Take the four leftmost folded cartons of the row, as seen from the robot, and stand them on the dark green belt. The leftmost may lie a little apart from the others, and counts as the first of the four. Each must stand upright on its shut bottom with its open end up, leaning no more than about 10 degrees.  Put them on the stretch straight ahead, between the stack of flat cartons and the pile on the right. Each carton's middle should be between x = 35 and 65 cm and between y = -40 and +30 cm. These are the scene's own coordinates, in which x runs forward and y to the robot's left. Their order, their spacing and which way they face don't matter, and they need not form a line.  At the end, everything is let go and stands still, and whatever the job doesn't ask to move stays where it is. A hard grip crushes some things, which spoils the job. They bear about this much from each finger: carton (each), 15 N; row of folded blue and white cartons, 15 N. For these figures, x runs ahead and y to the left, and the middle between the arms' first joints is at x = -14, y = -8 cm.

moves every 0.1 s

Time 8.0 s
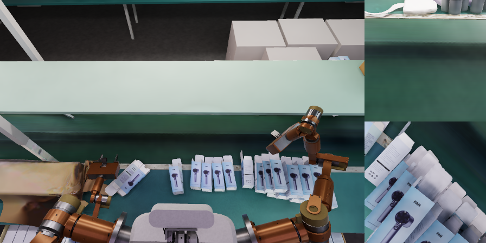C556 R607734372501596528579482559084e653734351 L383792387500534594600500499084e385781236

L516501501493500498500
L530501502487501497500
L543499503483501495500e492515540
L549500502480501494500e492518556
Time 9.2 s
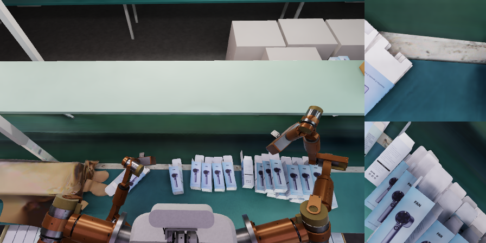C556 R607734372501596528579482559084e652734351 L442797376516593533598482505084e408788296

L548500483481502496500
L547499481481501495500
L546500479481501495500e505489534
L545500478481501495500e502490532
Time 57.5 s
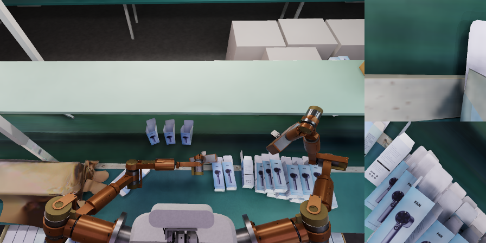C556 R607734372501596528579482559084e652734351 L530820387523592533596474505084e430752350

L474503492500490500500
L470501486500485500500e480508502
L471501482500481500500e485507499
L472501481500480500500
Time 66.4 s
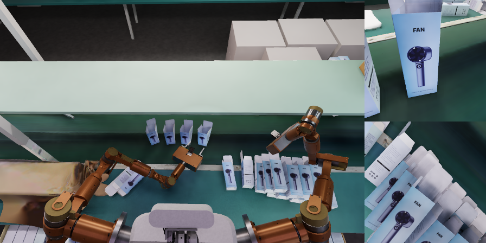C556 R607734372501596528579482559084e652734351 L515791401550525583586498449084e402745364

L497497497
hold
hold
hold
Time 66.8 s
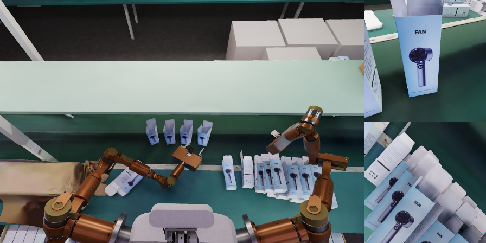C556 R607734372501596528579482559084e652734351 L514791401550525583586498449084e402745364

hold
hold
hold
hold
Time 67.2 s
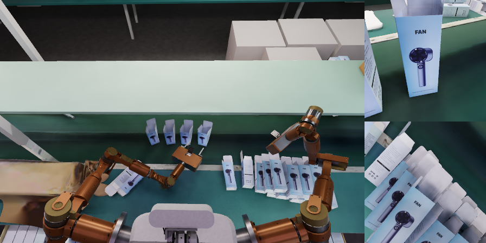C556 R607734372501596528579482559084e652734351 L514791401550525583586498449084e402745364

hold
hold
hold
hold
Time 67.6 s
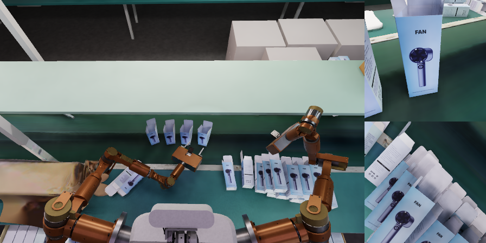C556 R607734372501596528579482559084e652734351 L514791401550525583586498449084e402745364

done
